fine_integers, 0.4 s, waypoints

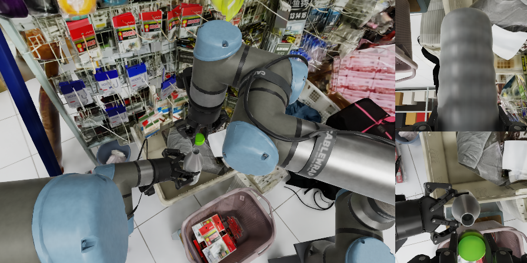R 373 14 698, 0 0 -100, 17 -98 0, 32. L 372 15 507, 22 -86 -47, 97 25 0, 60. Camera 65 124 1239, 51 -17 -84, -17 -98 9
37295,1410,69797,-31275,-2739,33,3240,37185,1491,50689,13204,17121,-7986,5988

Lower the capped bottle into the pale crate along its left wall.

37499,1485,65556,-31279,-2743,33,4,37184,1483,50724,13204,17121,-7986,1943
